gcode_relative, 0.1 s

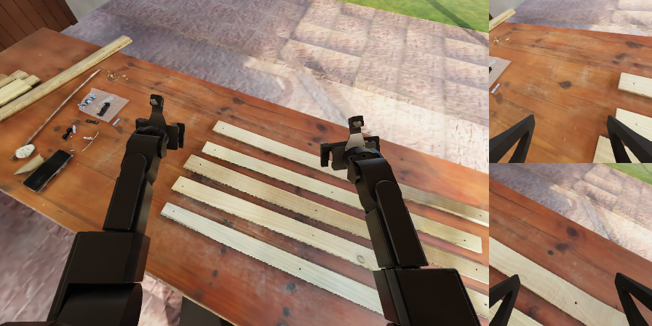R 582 -254 151, 84 -2 -55, 8 -99 15, 99. L 635 252 158, 82 5 -56, -4 -99 -14, 77. Base. Camera 220 24 663, 50 0 -87, 0 -100 0

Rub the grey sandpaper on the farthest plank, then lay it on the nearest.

T1 G91 G1 X-22.3 Y5.4 Z1.0 A-0.3 B1.1 C3.2 S93.0
T2 G91 G1 X13.0 Y-18.2 Z0.7 A-0.8 B1.7 C-1.8 S55.4
